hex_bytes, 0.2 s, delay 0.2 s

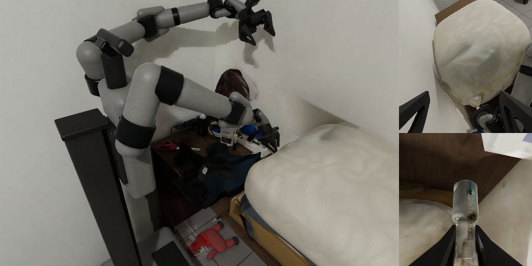R 348 672 846, 48 79 -38, 62 -1 78, 20. L 229 198 894, 43 48 -77, -89 34 -29, 75. Camera 763, 0 56 83, 100 0 0

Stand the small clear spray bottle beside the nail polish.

8207936AB73081271BDA880080080080080080026D
